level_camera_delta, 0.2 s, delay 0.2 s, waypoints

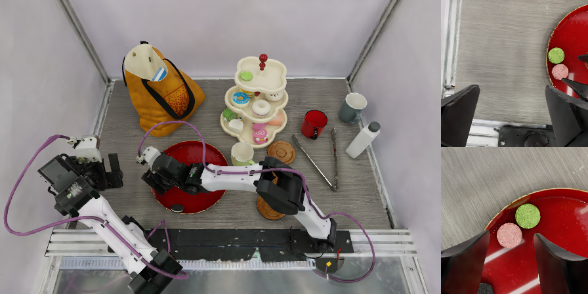R -233 874 380, -70 59 40, 49 -1 87, 55. L -364 748 340, -6 65 76, 100 -1 8, 82. Camera 961, -2 87 50, 100 2 0

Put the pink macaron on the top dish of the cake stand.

R506527498500500500501 L500500501500499500501
